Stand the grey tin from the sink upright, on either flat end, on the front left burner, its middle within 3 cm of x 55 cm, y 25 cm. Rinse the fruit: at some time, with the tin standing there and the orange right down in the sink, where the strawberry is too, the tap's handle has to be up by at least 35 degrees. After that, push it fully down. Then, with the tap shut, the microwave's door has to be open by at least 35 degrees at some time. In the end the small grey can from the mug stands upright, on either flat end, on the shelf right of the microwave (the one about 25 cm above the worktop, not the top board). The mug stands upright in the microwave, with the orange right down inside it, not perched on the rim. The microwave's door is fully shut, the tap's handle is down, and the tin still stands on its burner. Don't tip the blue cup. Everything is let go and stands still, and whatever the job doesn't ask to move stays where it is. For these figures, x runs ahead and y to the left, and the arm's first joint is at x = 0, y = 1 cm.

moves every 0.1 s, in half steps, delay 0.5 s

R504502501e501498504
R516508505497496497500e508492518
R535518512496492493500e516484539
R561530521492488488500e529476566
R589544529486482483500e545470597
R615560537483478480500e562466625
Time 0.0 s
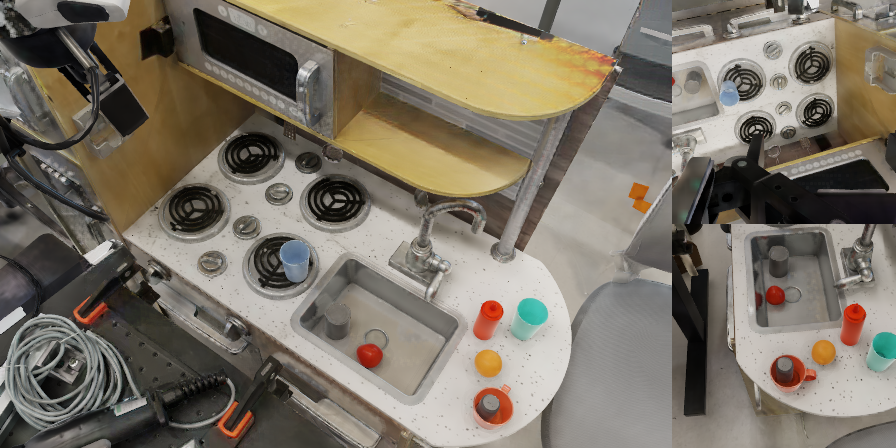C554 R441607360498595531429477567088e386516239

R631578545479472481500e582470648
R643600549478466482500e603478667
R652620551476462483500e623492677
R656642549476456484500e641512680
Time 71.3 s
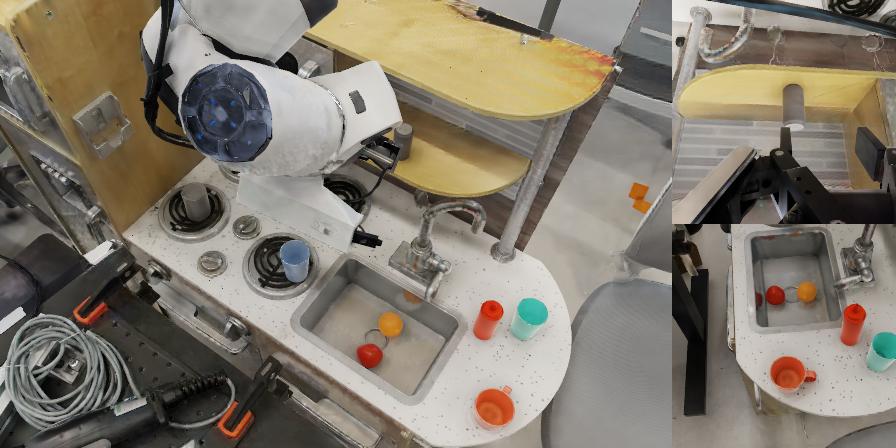C554 R509639377532574559412501547052e422519295

R476490522499498517500e497496490
R469490522499498517500e496494487
R464490520498498520500e495492483
R457490518496498520500e493490479
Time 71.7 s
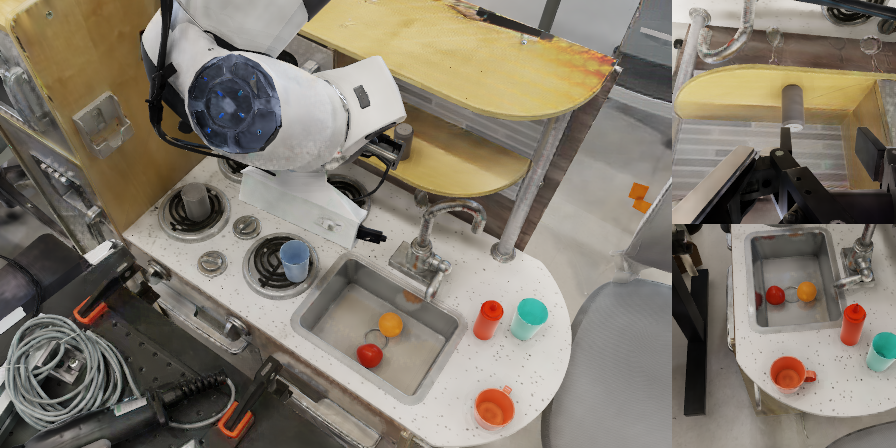C554 R509638378530576558411500546052e421519295

R454488514494500521500e492488475
R450486514494500521500e491486471
R447484511492500521500e490484468
R443484505491502519500e489484466
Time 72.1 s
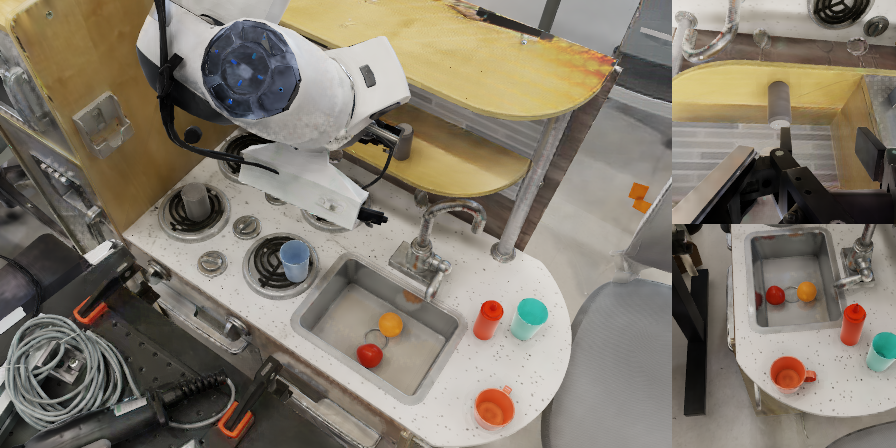C554 R507637383524579557410496544052e421519296

R442484502489504518500e489484464
R441486498488504516500e489484464
R439488494486506517500e487484464
R441490491486506515500e487484464
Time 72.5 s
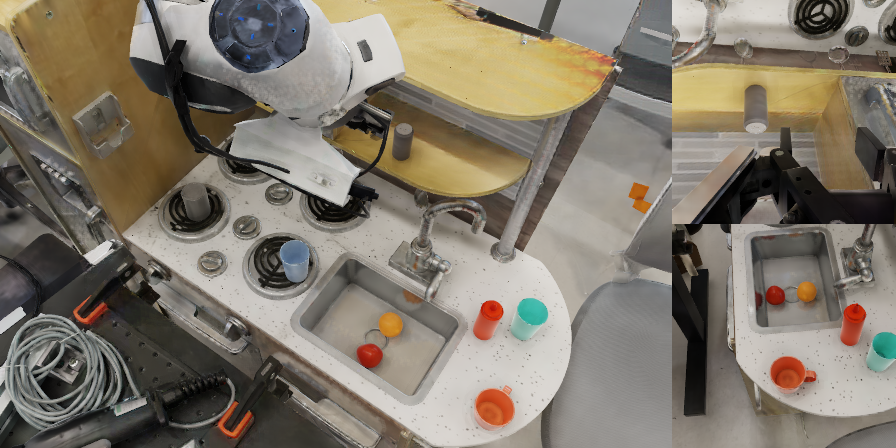C554 R502637387518583552410492543052e421519295

R444490488485508511500e487484464
R445490486484508509500e487484464
R446492481485510507500e487486466
R449492478485510507500e487486466
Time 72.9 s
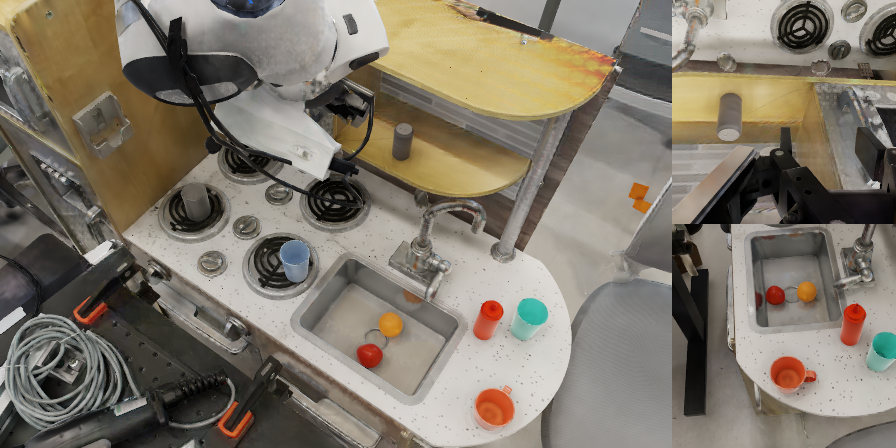C554 R497637389514587547411491544052e420518294

R455492476487512504500e487486466
R461492475486512502500e488486468
R464492473488512502500e488488468
R468492472490510501500e488488470
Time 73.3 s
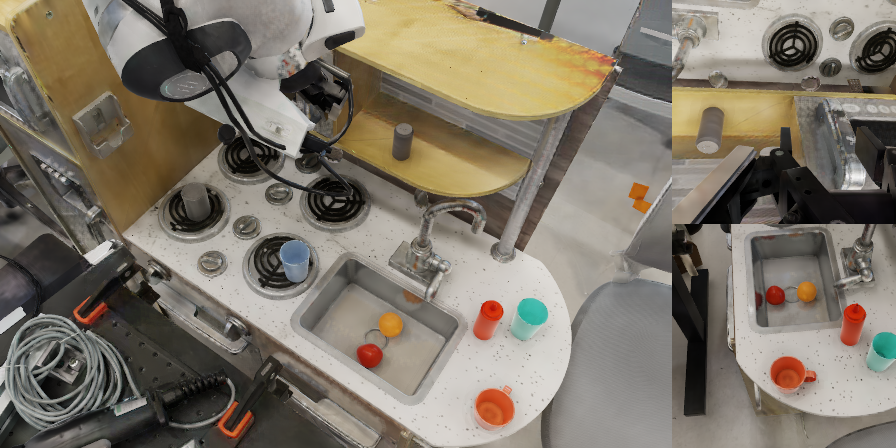C554 R489637391513592538412493547052e419517292

R473492473492510500500e489488472
R477492474494510500500e489490472
R481492474494508500500e490490474
R484492476494508502500e492490475
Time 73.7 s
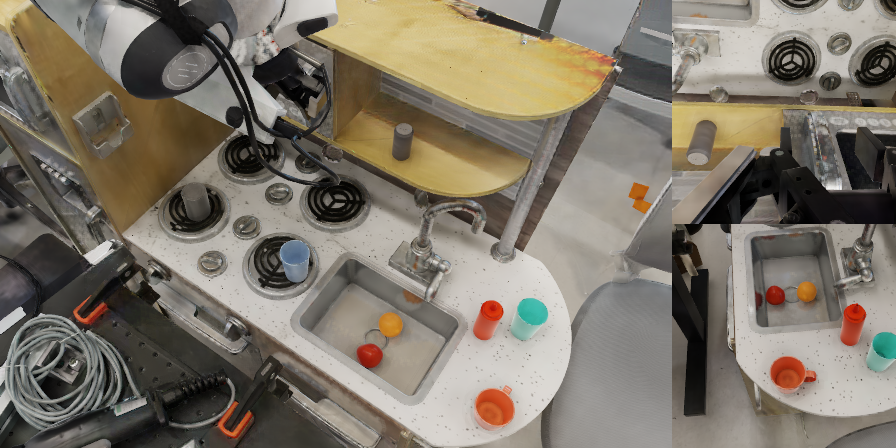C554 R484637391515594531414497551052e418517290

R488490476497506503500e493492477
R491490478497506503500
R493490477
R491490478
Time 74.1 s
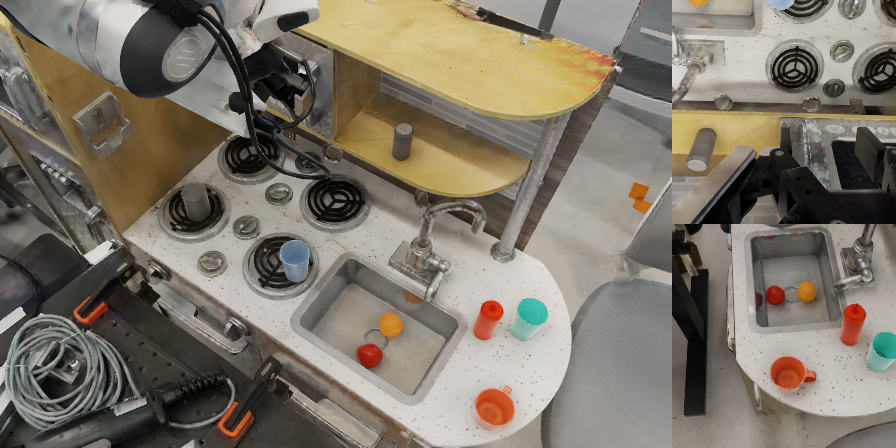C554 R482637390517595528415500553052e417516290

R492490482
R494492487
R496496493
hold
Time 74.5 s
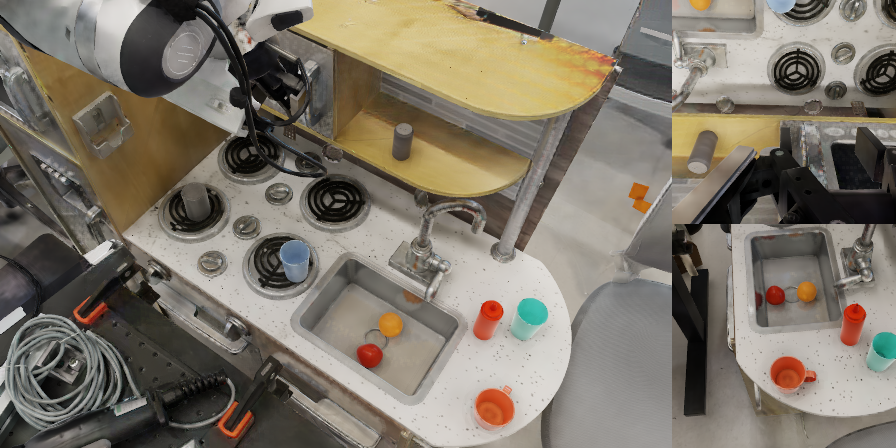C554 R481637389518595526416501554052e417516289

hold
R501504504
R503504503
R503504503
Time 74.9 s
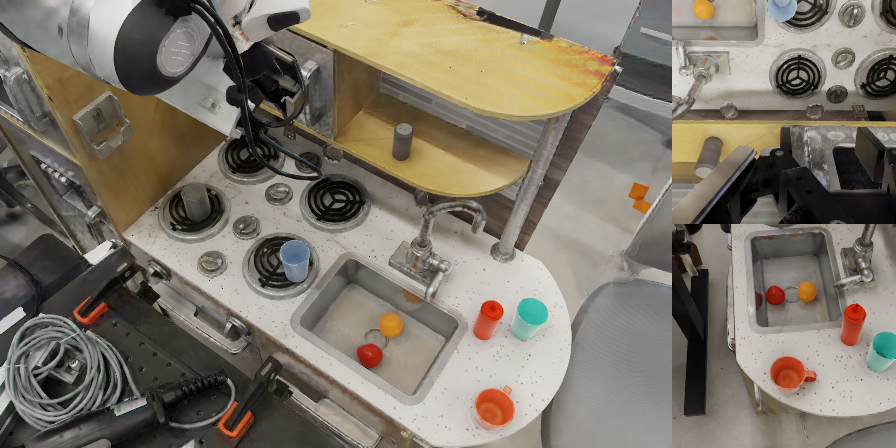C554 R480636387517595525417500555052e416515287

R503504503
R503504503
R503504503
R503504503
R503502503
R503502503
R504500505
R504500505
R504500505
R504498505
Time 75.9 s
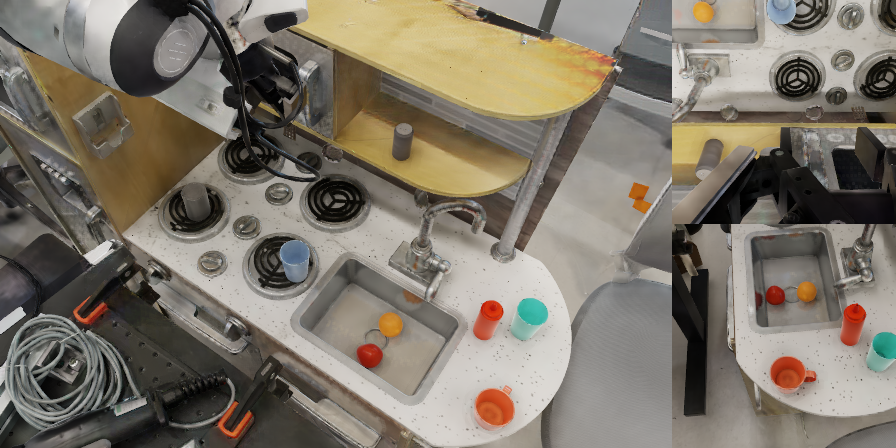C554 R480636386517595525417500555052e416515286

R516504524
R528508542
R537514558
R542520566
R538520561
R531518553
R523514539
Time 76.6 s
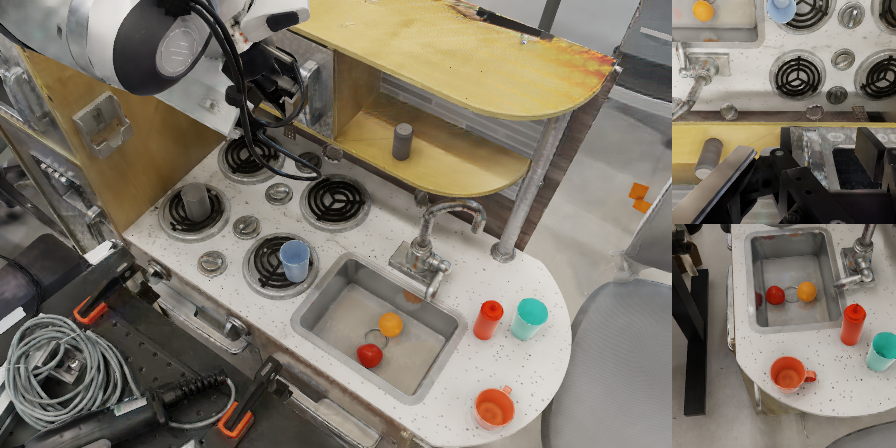C554 R481636388517595525417500555052e417516288

R515508529
R509504520
R503502516
R499500511
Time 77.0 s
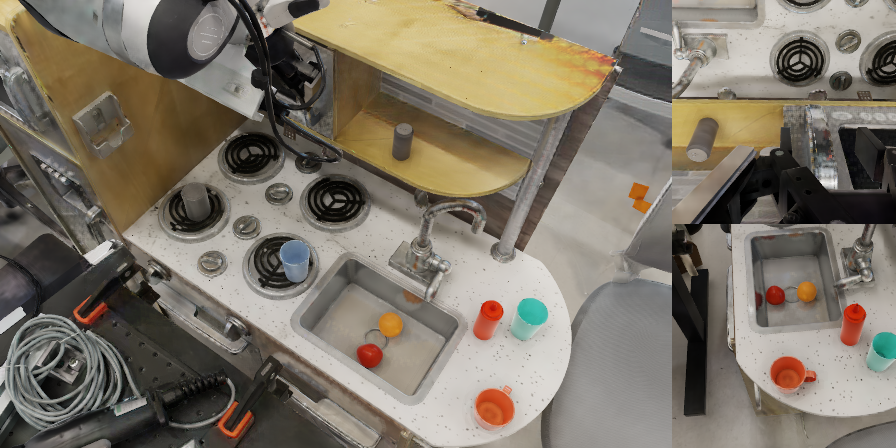C554 R486638396519595526417501555052e420519294

R495500506
R494500502
R492500500
R492500500499498504460
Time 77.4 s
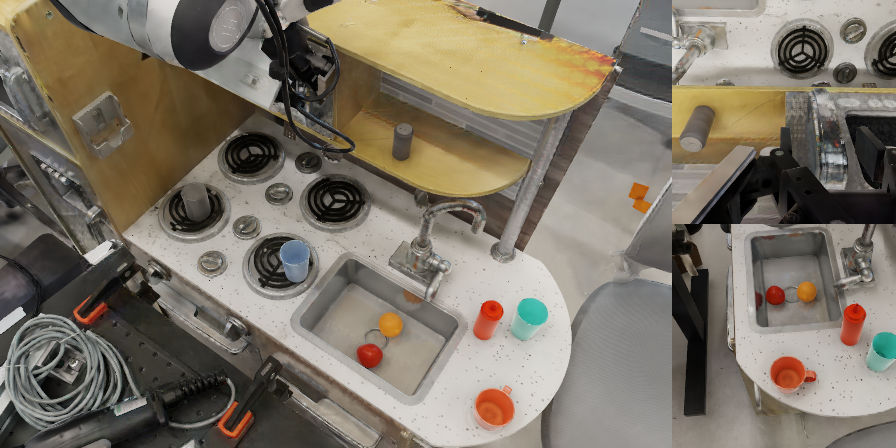C554 R489639400519595526417502555052e423521299

R492500500499498504460
R494498500499498504460
R496498499501498502463
R497498499500498500473
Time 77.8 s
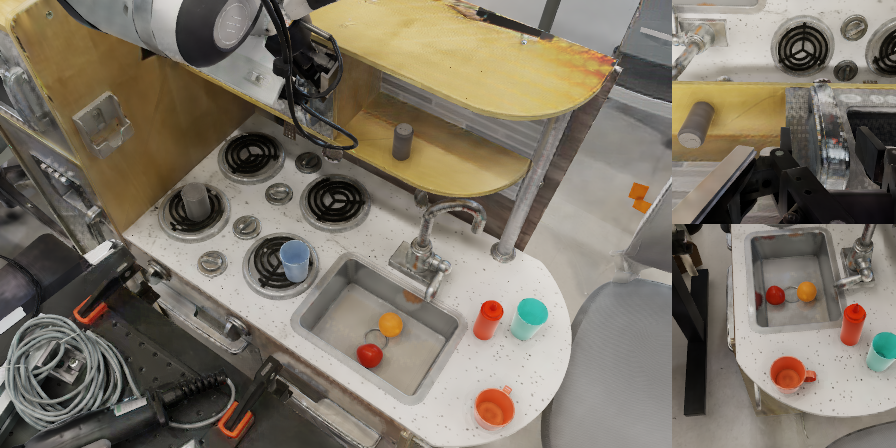C554 R490639401519595526417502555052e423522299

R503498497500500500479
R503498497500500500479
R503498497500500500479
R503498497
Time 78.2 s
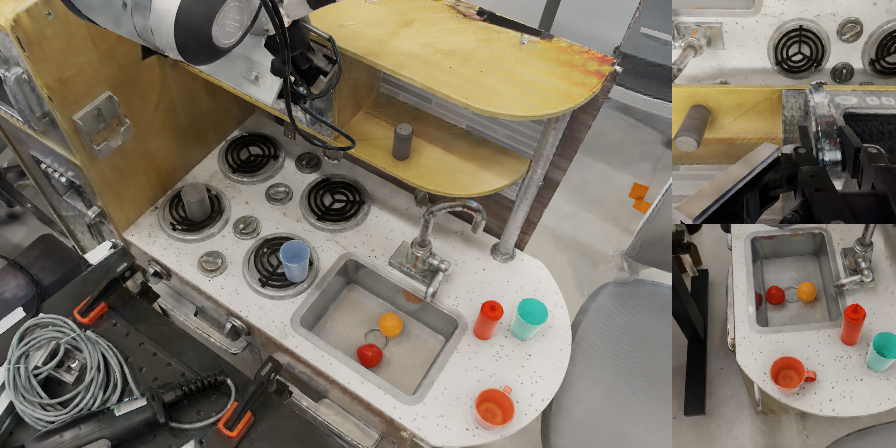C554 R489640402517595526417500555021e423522299

R503498497
R503498497
R503498497
R482498476500510500490
R461498456500520500490
R438498436500532500490
R420498420499540498490
R423498428501536497490
R417498430503536497490
R412498433504536499490
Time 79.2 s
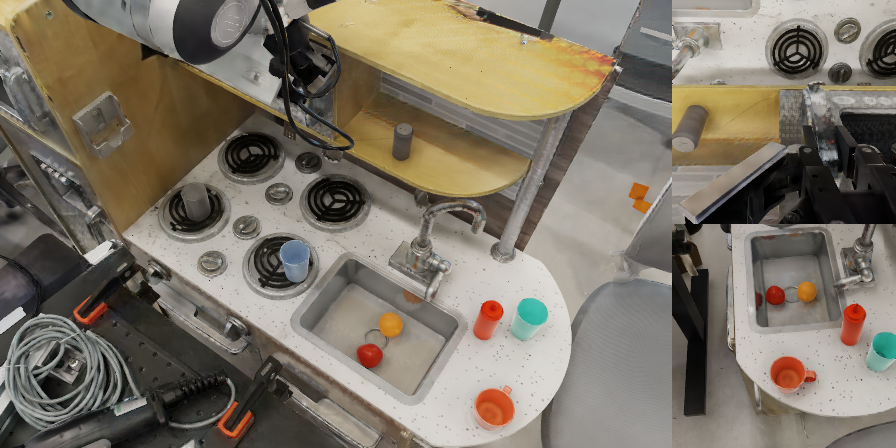C554 R488640401517595525417500556021e422521298

R419498442504530499490
R411498444504532499490
R403498445504532499490
R408498449502530499490
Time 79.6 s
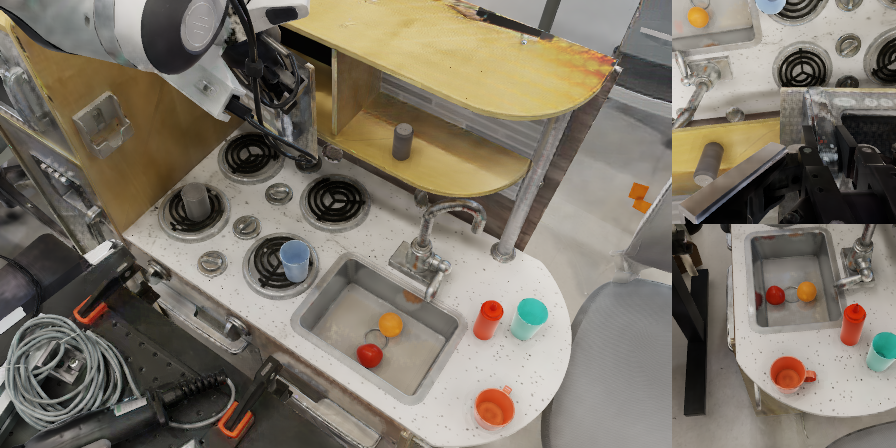C554 R479640392521596520429501570021e417517293

R399498452502532499490
R393498454502532499490
R399498460502528499490
R395498466502528499490
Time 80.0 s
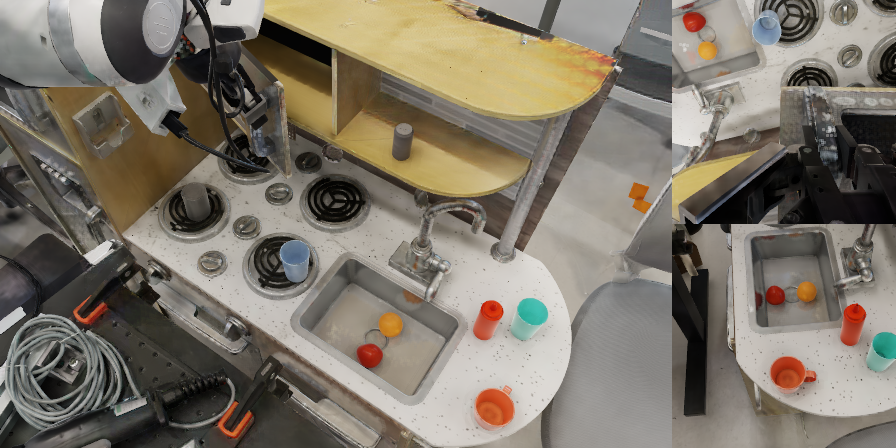C554 R470640386525595517441501581021e413515287

R399498471502526499490
R402498474502526499490
R421498481504518499490
R428498485503514497490
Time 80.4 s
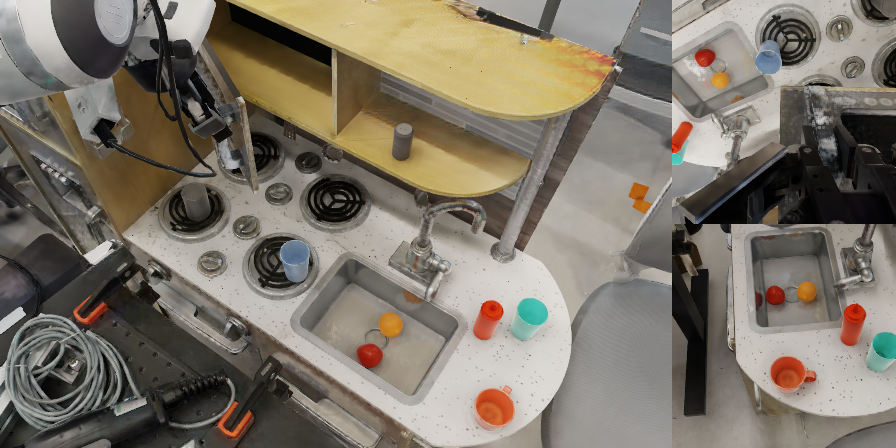C554 R459639381528595513455501589021e410513282

R438498488503512497490
R440498490503510497490
R444498490503508497490
R449498491503506497490
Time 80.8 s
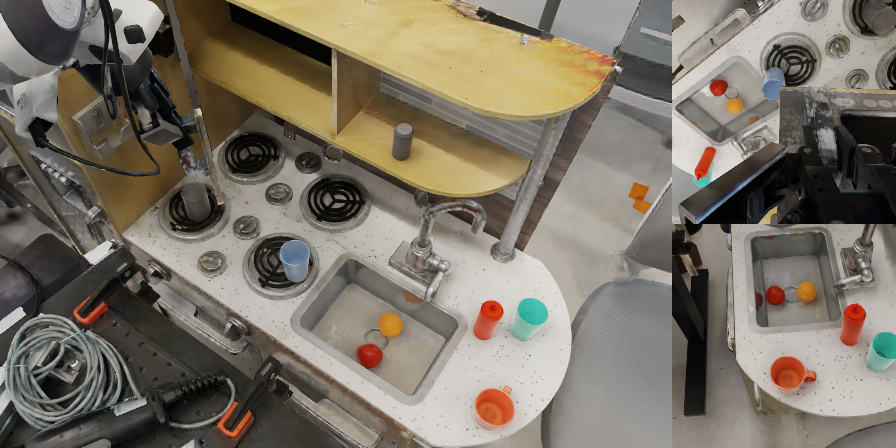C554 R448639378528596508468501595021e408512278

R451498492503506497490
R451498492501504497490
R451498492502504499490
R456498493502504499490
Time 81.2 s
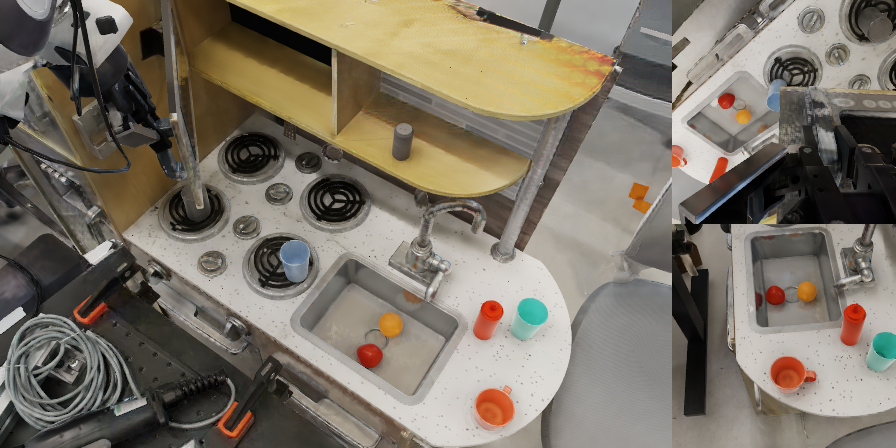C554 R443639377529595506475501597021e406512277

R460498494
R465498494
R467498494
R468498493
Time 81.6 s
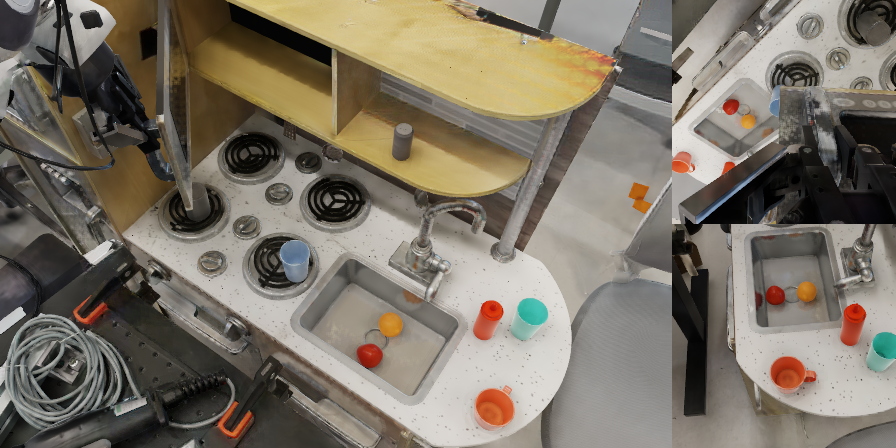C554 R440639377530595505479501598021e406512277

R473498494
R479498494
R488498495
R496498495
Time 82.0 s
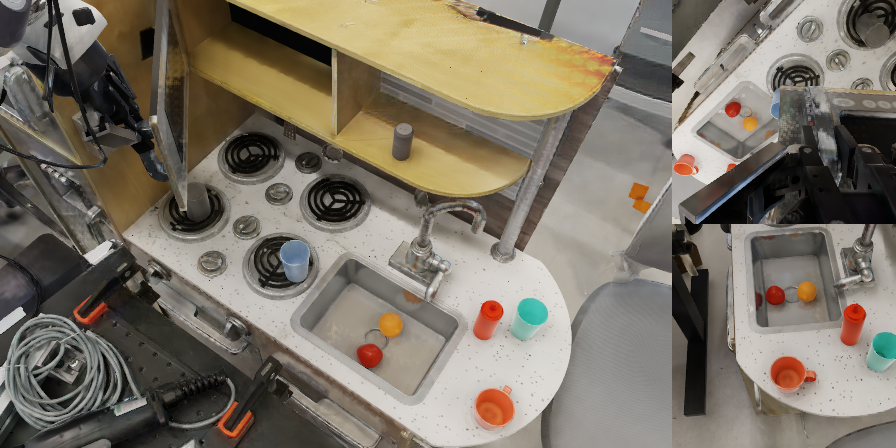C554 R439639377530595505480501598021e405512277

R503498495
R505498494
R505498494
R505498494
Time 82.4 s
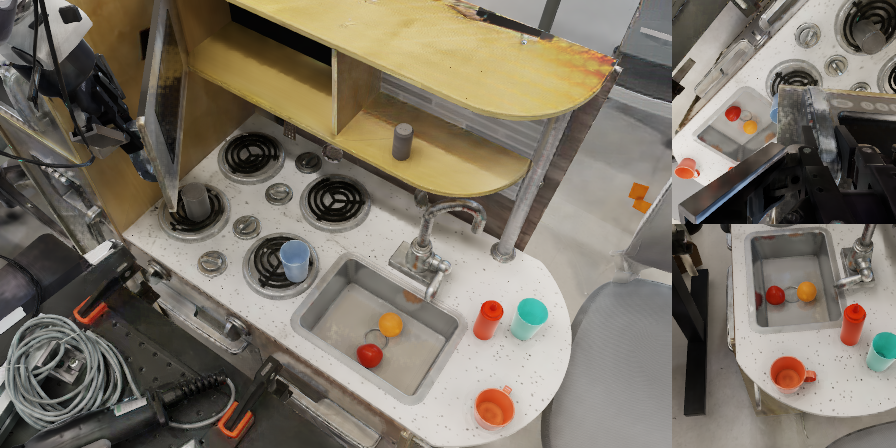C554 R435639377530595505481501598021e405511276

R505498494
R505498494
R505498494
R505498494
R505498494
R505498494502498499533
R505498494502498499533
R505498494502498499532
R510498499502500499523
R514500506502502499513
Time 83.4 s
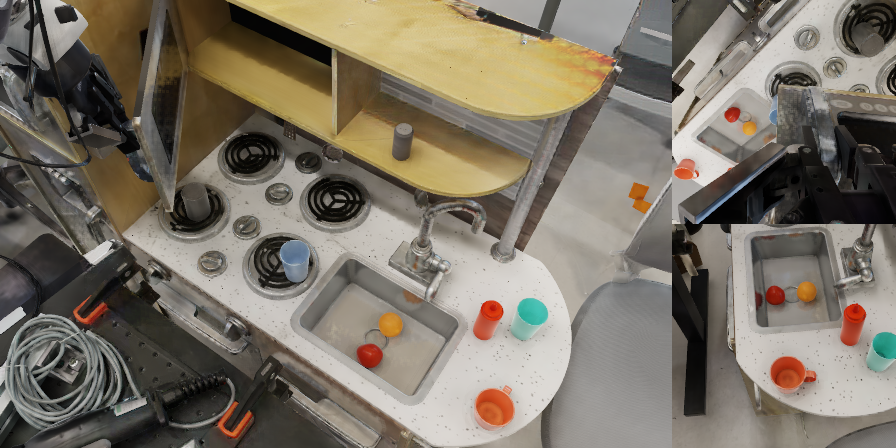C554 R435639377530595505480501598021e404511276

R516504510
R512506511
R510508512
R506508511
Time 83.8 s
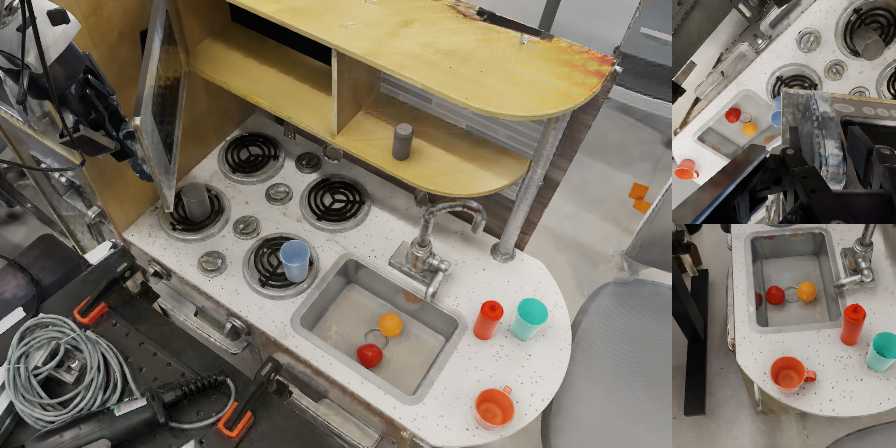C554 R433639375530595506479500598045e404511274

R505508509
R503506510
R502502508
R500500506
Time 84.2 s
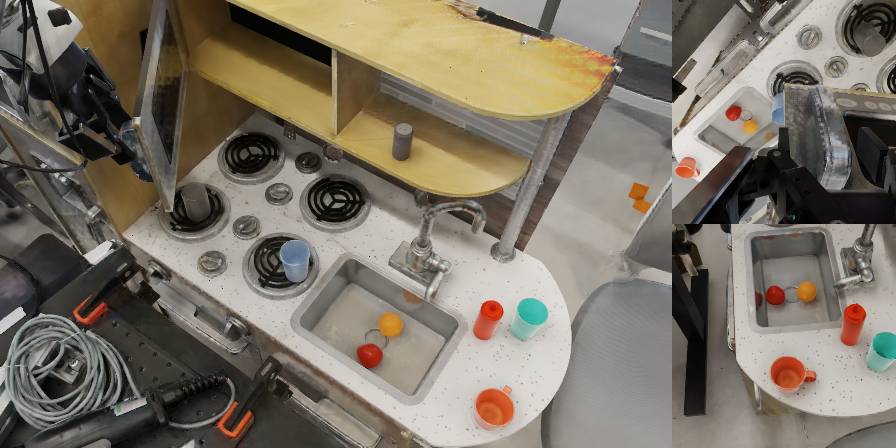C554 R435638375530595507480500598054e404511273

R494478502497500511500
R489456497495500523500
R486414494491496532500
R486378490491492537500
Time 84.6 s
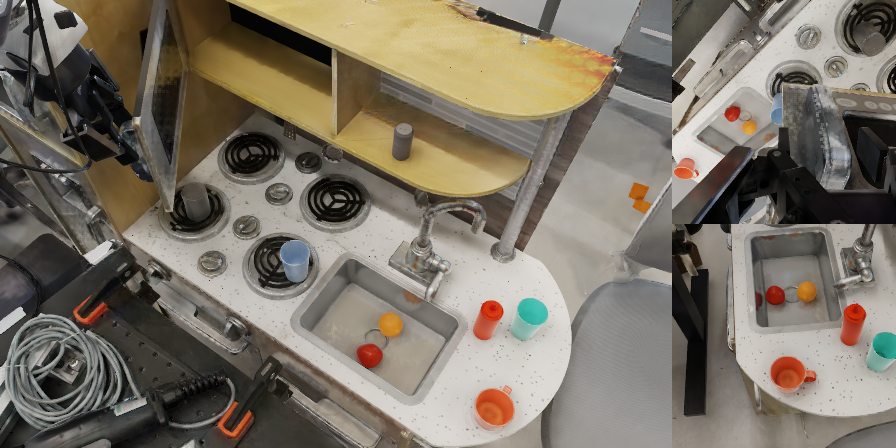C554 R435639376530595506480500598054e405511275

R512366477493480530500
R533370464495468523500
R553414454495466512500
R562454449498466507500
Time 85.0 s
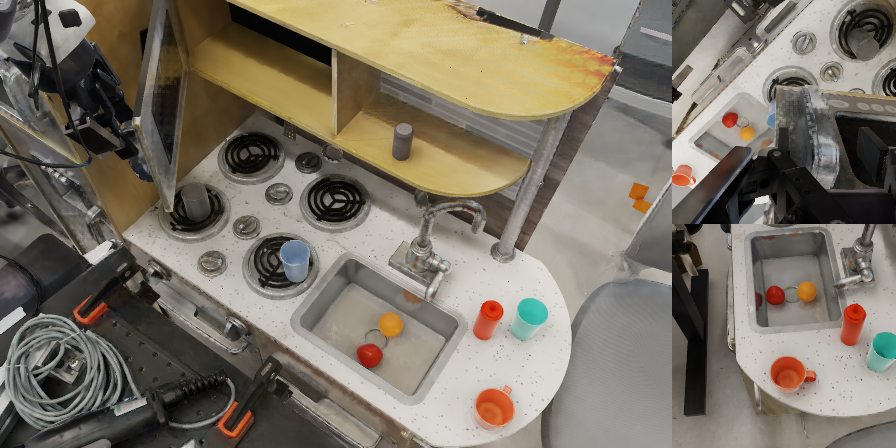C554 R435636377523597505480500598054e405511273

R564486450499468503500
R543502457499476503500
R546510458500478500500
R553514460501476497500
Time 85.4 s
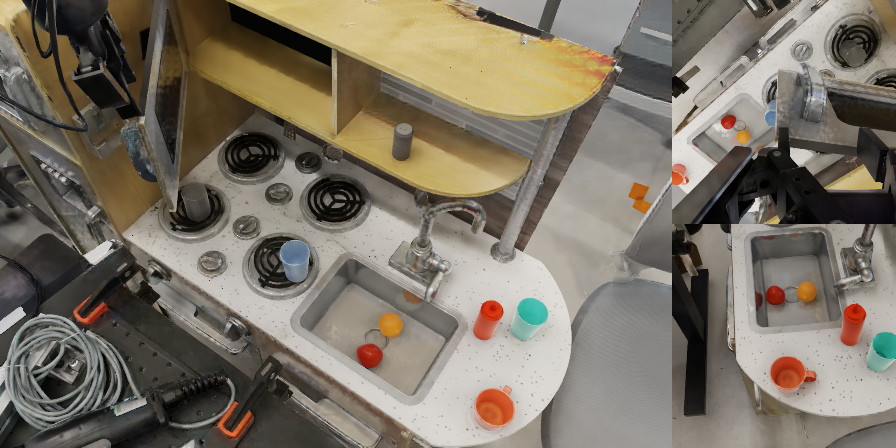C554 R441620377513599504471500596054e405511267

R566516456503474497500
R549512462502478499500
R549522462502480499500
R547532464502482499500
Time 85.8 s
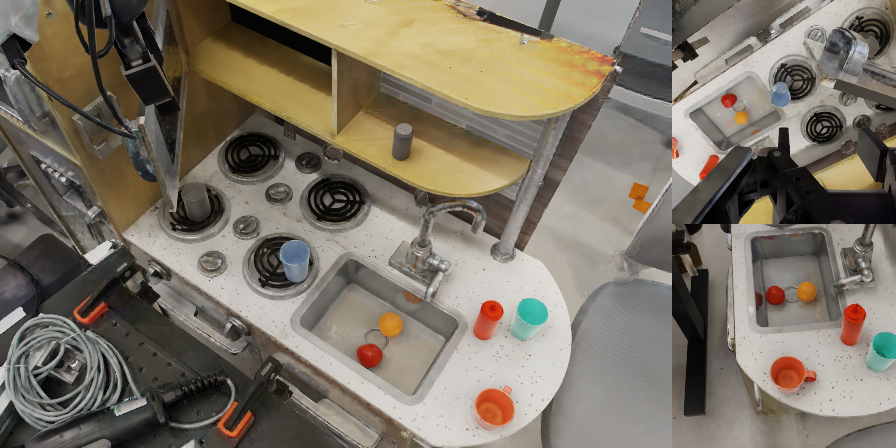C554 R452616372512599505459500591054e406511263

R556544464504480499500
R541540470502484499500
R543548470500486500500
R543554472501486502500
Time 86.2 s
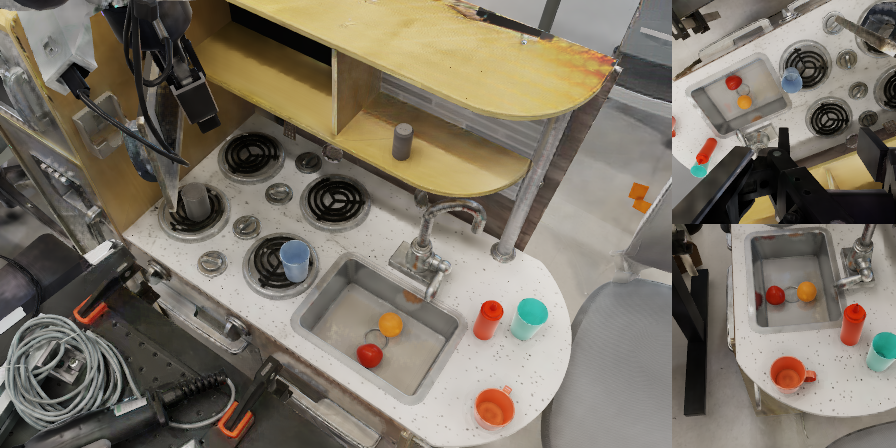C554 R464618367513599507449501586054e408511262

R549562470501486502500
R536552474501490502500
R536554476501490504500
R537556478503490503500
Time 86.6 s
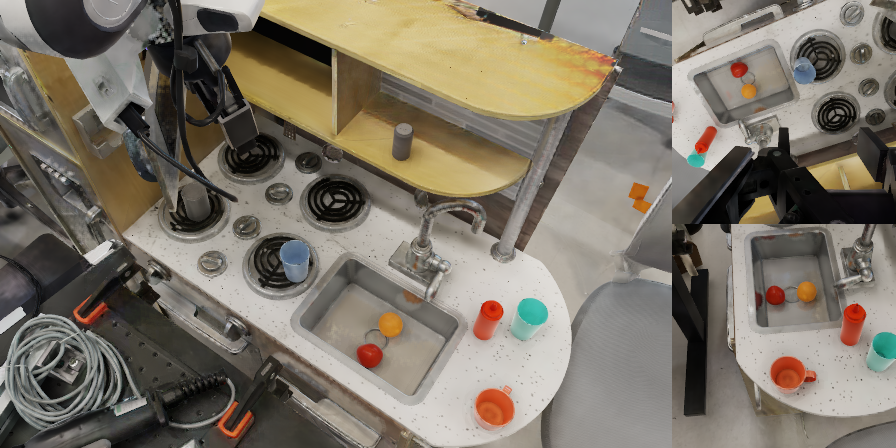C554 R473624363514599509443501582054e409511264

R546562473503488503500
R535552477501492504500
R536554476501492504500
R540556479503490503500
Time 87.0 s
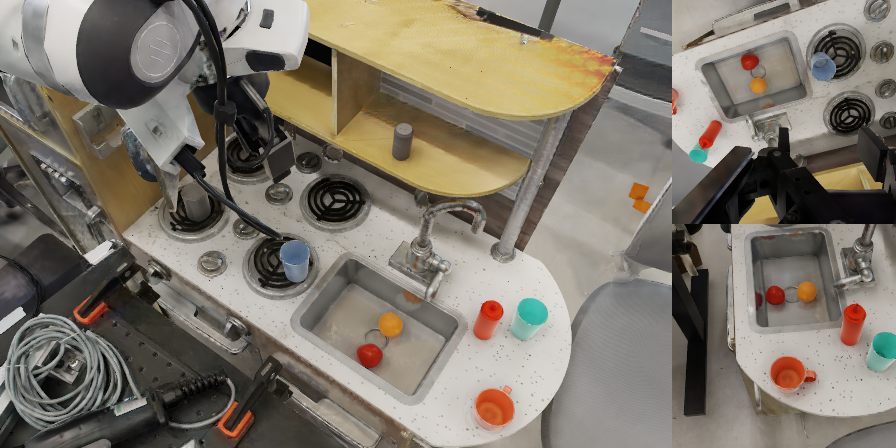C554 R481631359515599509438502579054e412511268

R552560477503488503500
R542548480501492502500
R546552481500492500500
R550554486500490500500
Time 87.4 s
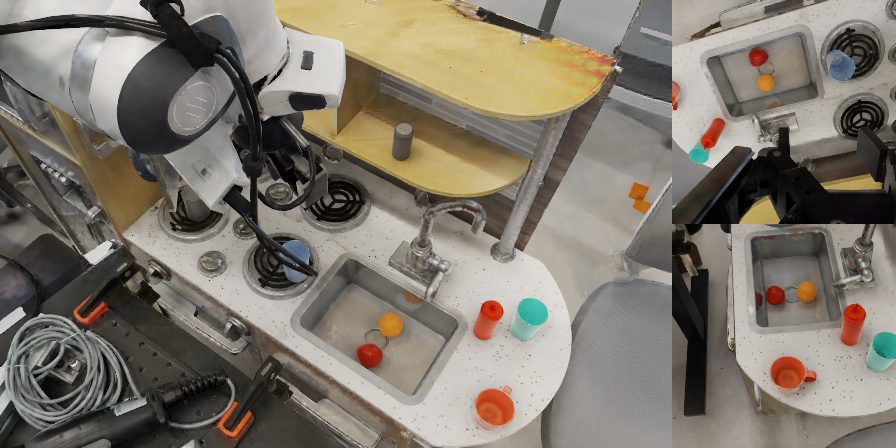C554 R489639355514599510435502576054e415512275

R556562484503490501500
R544550488501492502500
R544556494500492500500
R542562501500492500500
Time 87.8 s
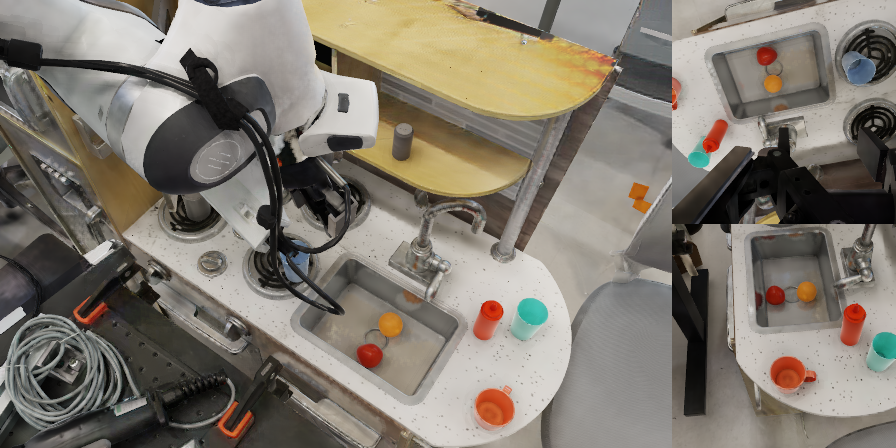C554 R495646352513599511432501573054e418514281

R547572504503492501500
R537560505503494501500
R537566509
R535570516502496499500
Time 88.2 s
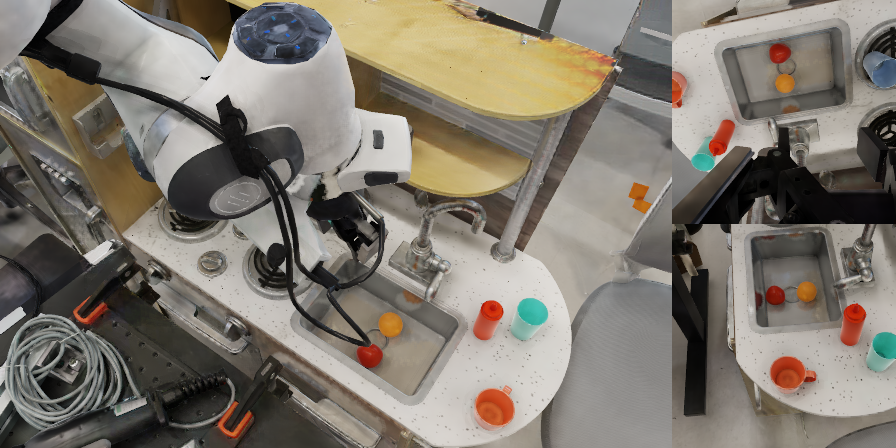C554 R504655348512599511429501570054e423518290

R534580521
R527562519503496501500
R524568524
R524572530
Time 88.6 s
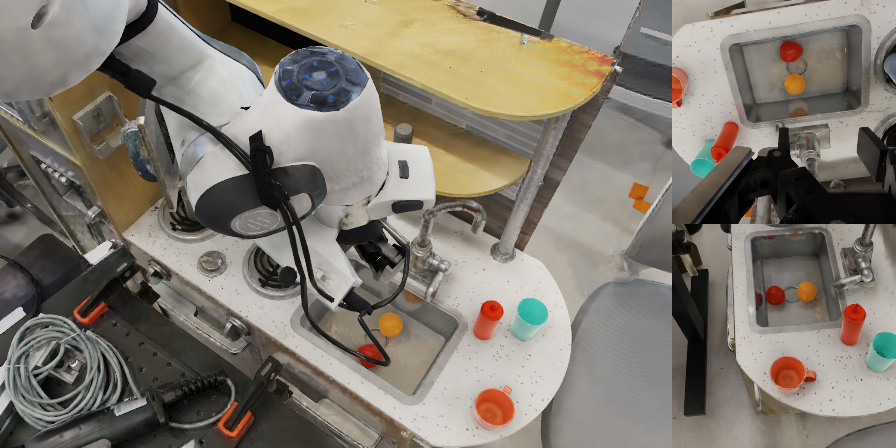C554 R510665347512599511427501568054e429524298

R524580536
R518564530
R520568529
R521572533
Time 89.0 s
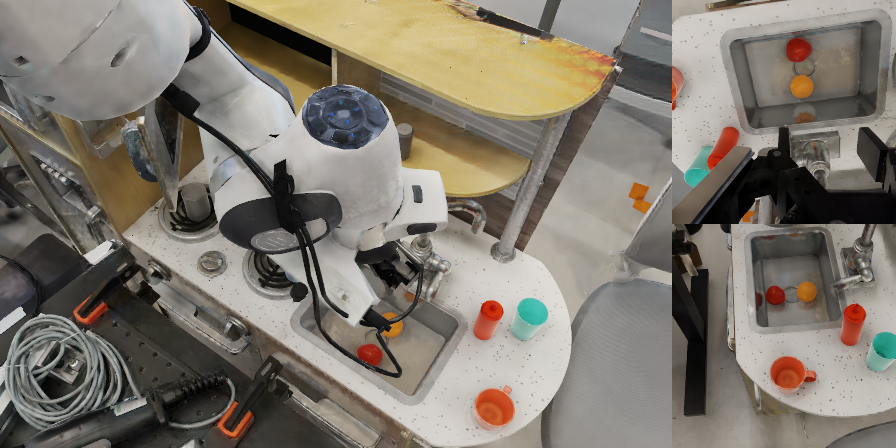C554 R514676348511599511425501567054e437531304

R522578537
R518562532
R520566531
R521570533
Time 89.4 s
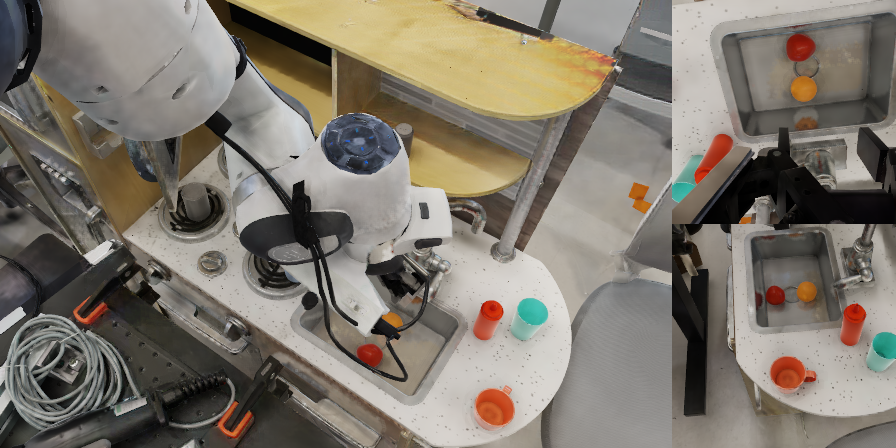C554 R516687351511599511425501566054e444539309

R522580535
R518560530
R516564524
R514560523
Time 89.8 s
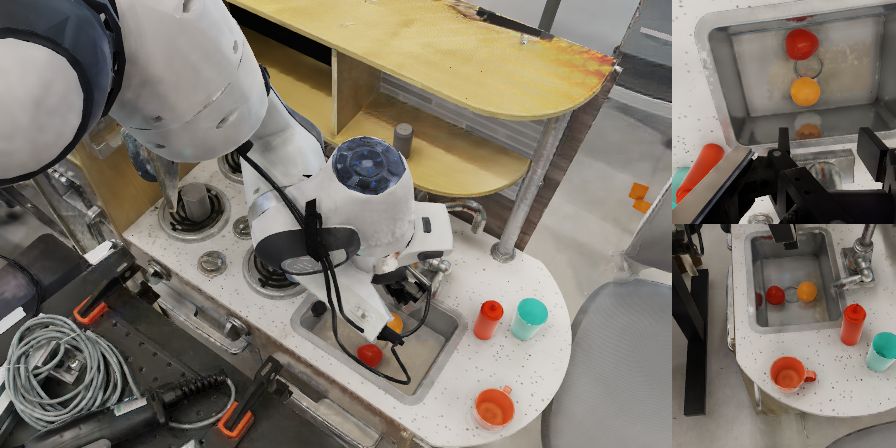C554 R519698354511599511425501566054e449548313

R511558522
R510548520
R509540516
R507532515
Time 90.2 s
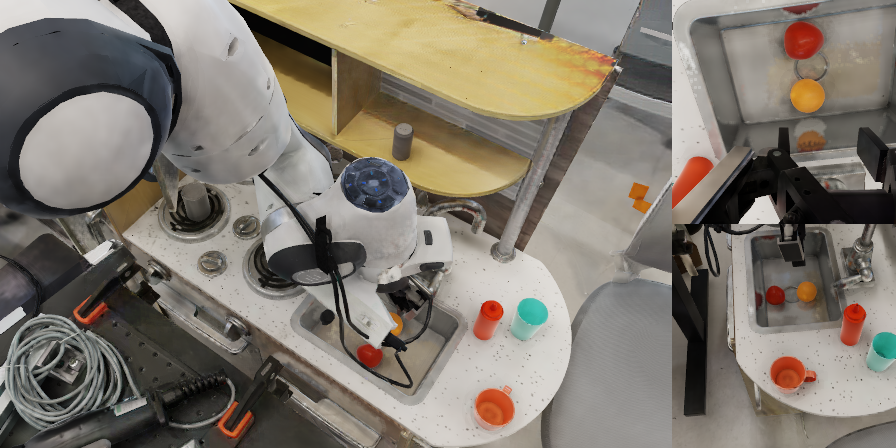C554 R520709357511599511425500566054e454557316

R504526513
R504520511
R504516511
R504514511
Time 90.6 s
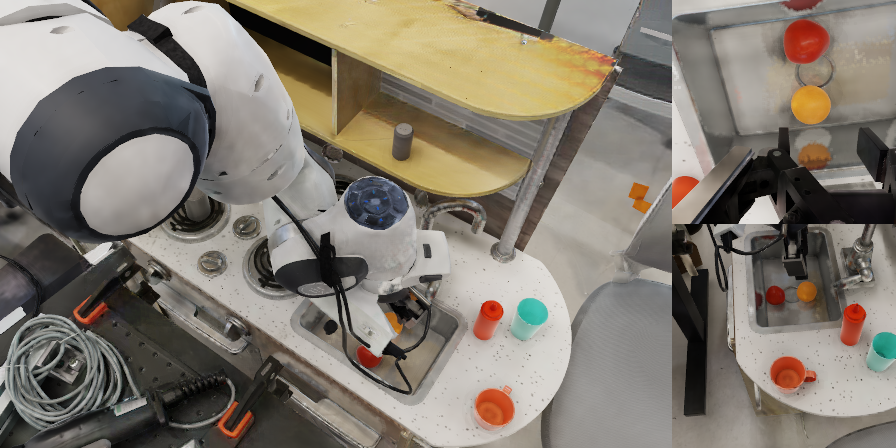C554 R521717358511599511425500566054e456564317

R502512512
R501512510
R501508510
R501502510
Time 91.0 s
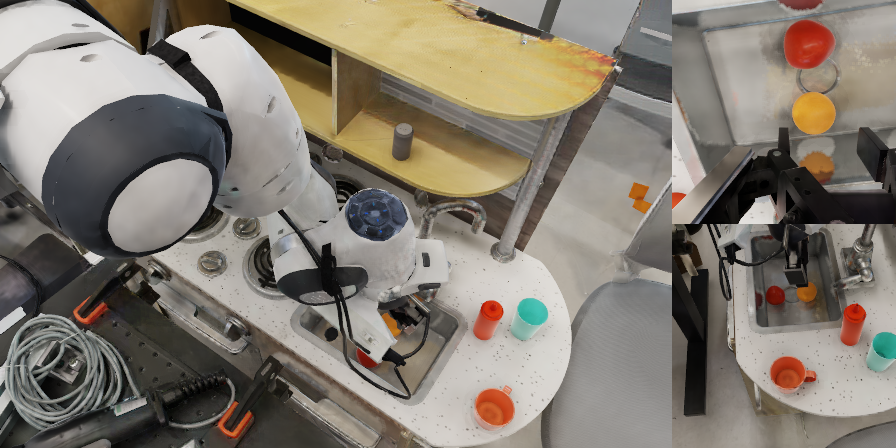C554 R522723358511599512425500567054e458569318

R503496510
R501492510
R501490510
R500492508
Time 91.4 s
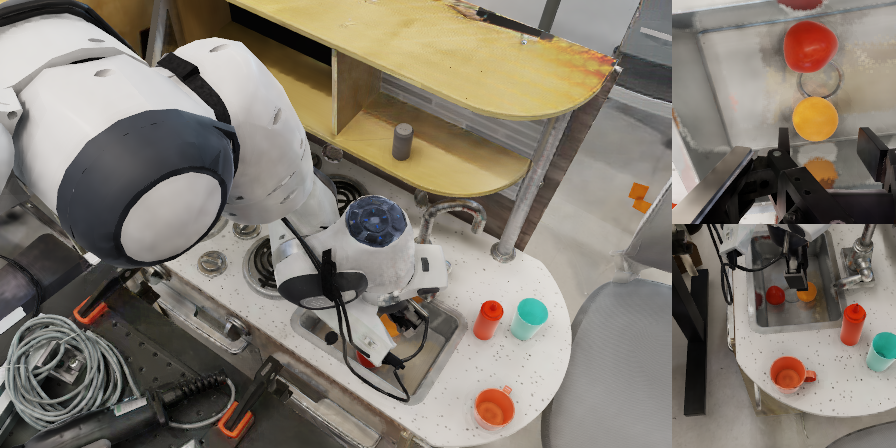C554 R522726358511599512426500567054e459572318

R499492504
R498494501
R497494499
R497494499
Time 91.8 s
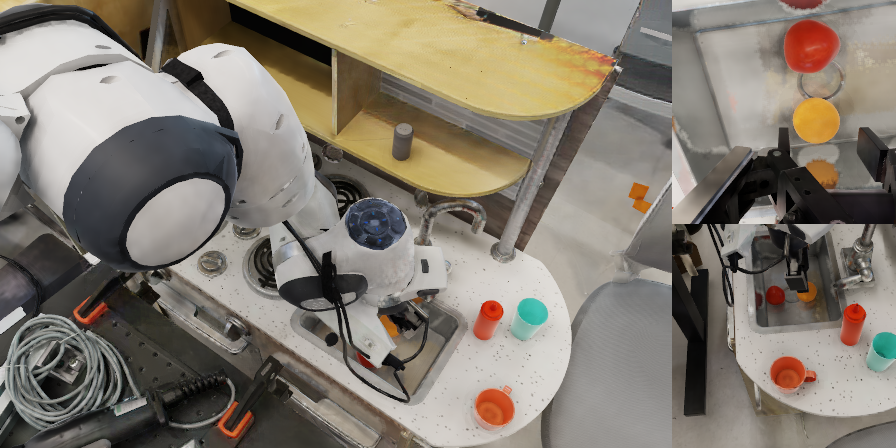C554 R522726359511599512425500566054e459573318

R497494499
R497494499
R497496499
R497496497
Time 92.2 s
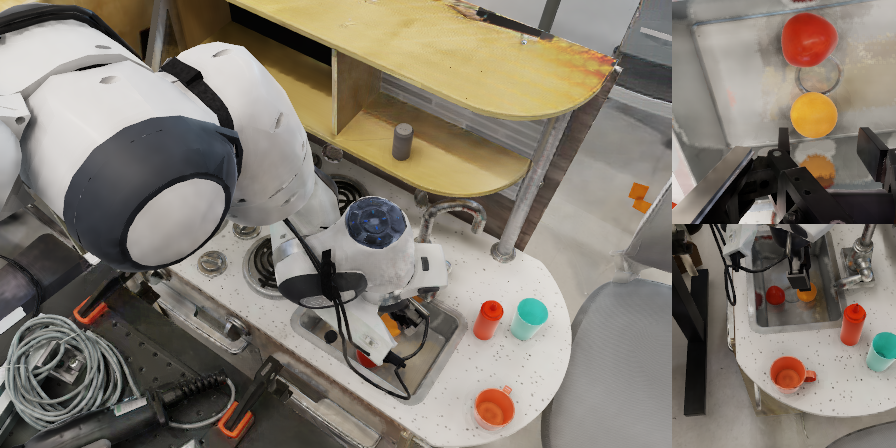C554 R522726360511599513425500566054e459573318

R495498497
R495498497
R495498497
R495500497
R497500497
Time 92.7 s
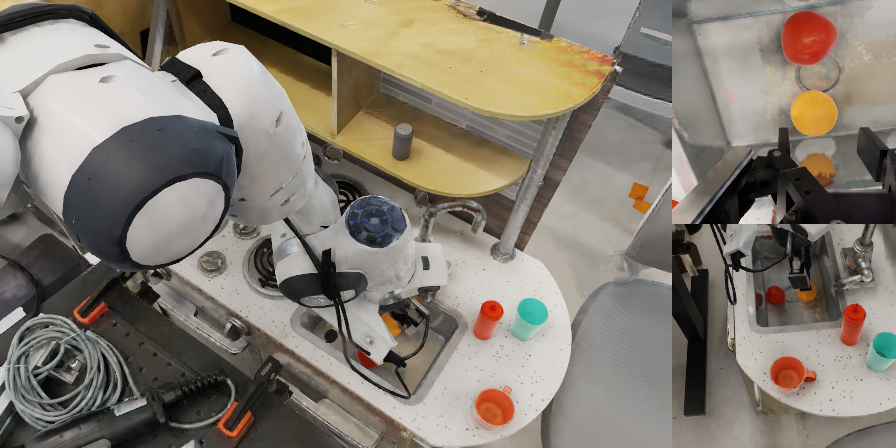C554 R522725360512598513425500566054e459572318

hold
hold
hold
hold
R503526503
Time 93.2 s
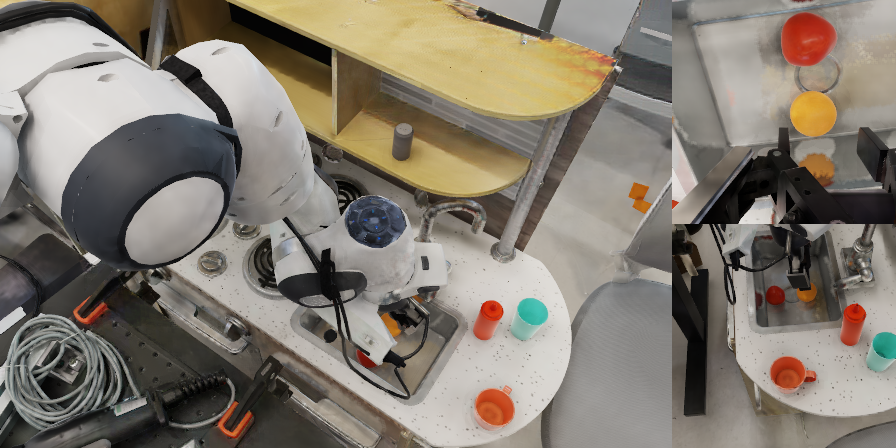C554 R522725360511599513425500566054e459572318

R508552506
R511568507
R516580510
R519576513
R521566514
R521552514
R519542515
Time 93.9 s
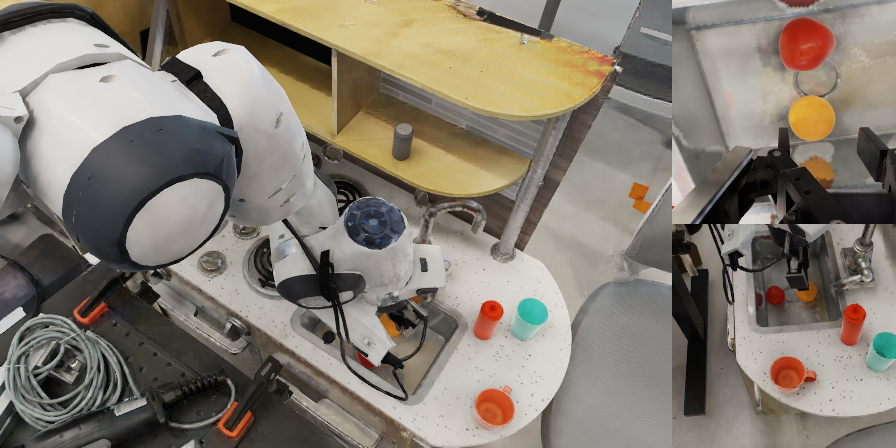C554 R521727359510599513425499566054e460574318

R519532513
R516526512
R514522510
R513520508
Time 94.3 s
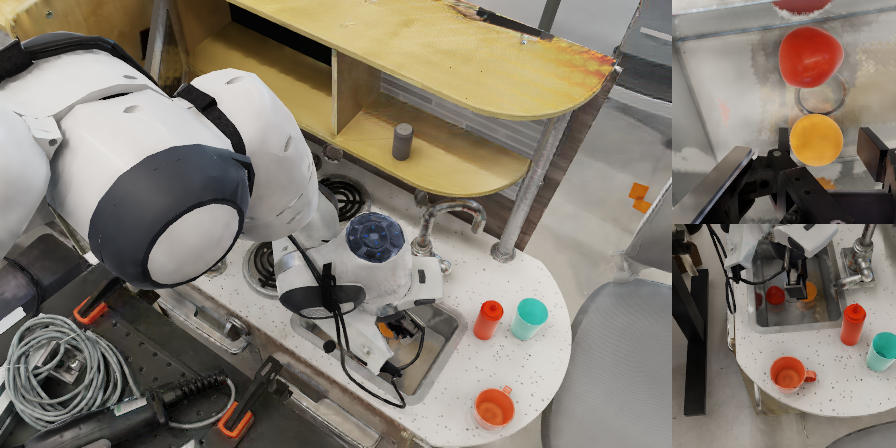C554 R521735359510599512425499567054e461580319

R511520509
R511518507
R508516504499500498460
R505510503499500498460
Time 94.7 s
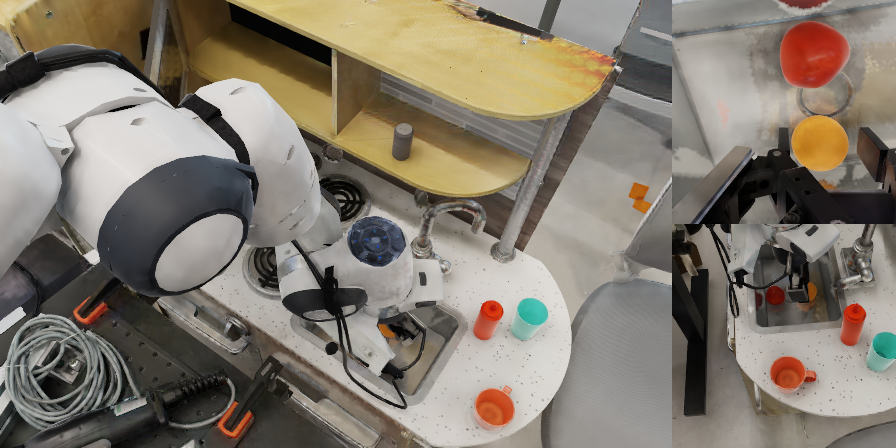C554 R522736360510599513425499567054e461583319

R503502501499502498460
R501498502499502498460
R497500499500502500460
R497500497500500500461
